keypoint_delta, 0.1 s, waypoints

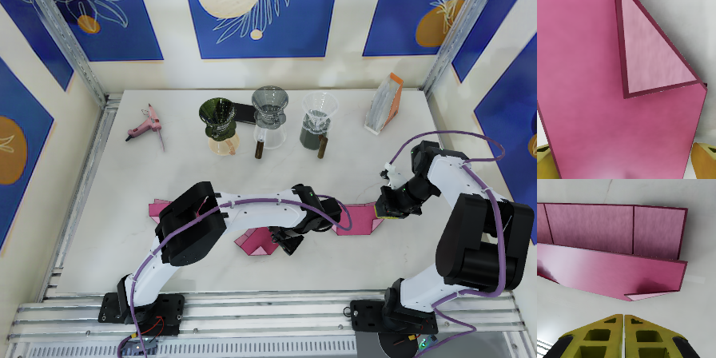R 294 785 360, -34 94 -2, 94 34 1, 0. L 7 823 327, -31 92 24, 70 39 -59, 77. Camera 851, -1 86 52, 100 1 0

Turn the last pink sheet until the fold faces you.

R500500500499500500499500500 L485489489501499501552505534
